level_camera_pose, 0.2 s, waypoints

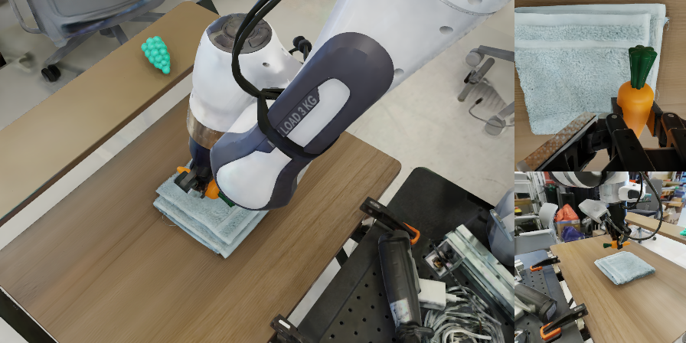R -84 688 464, -19 98 8, -63 -6 -77, 27. Camera 780, 0 81 58, 100 0 0
R479672366481598508437494423027

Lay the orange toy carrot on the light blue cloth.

R477679365479598508440494420000
